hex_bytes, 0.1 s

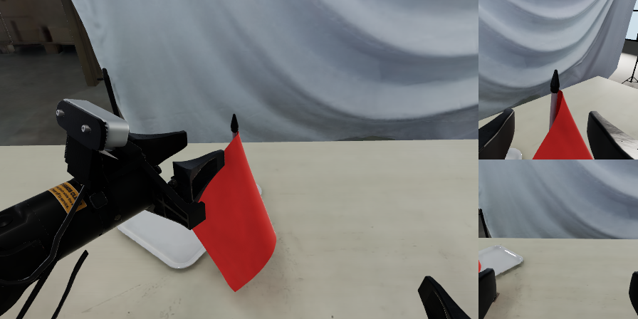R 216 263 161, -10 9 99, 99 6 10, 100. L -54 213 308, 67 5 74, 75 1 -67, 56. Camera 482, -1 59 81, 100 1 0

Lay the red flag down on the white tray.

8008008008008008000008007FB7FA800800800742
